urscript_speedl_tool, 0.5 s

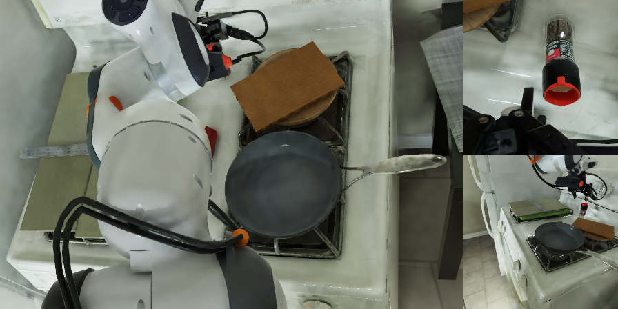R -284 745 686, -1 87 49, -100 3 -9, 75. Camera 901, -24 84 49, 96 28 0

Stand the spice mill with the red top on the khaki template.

speedl(in_tool([-0.005, -0.016, 0.005, 0.02, -0.02, 0.10]), a=5)
rq_move(41)
